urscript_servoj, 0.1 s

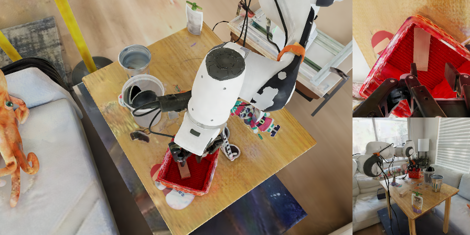R joints 9 46 7 -52 -7 111 -48, 804 185 63, 23 4 -97, -89 42 -19, 44. Camera 985 340 775, -30 -35 -89, -75 66 -1
servoj([0.1645, 0.8057, 0.1250, -0.9078, -0.1181, 1.9447, -0.8464])
rq_move(129)

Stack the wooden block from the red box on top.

servoj([0.1579, 0.8718, 0.1318, -0.8628, -0.1050, 1.9947, -0.8622])
rq_move(128)
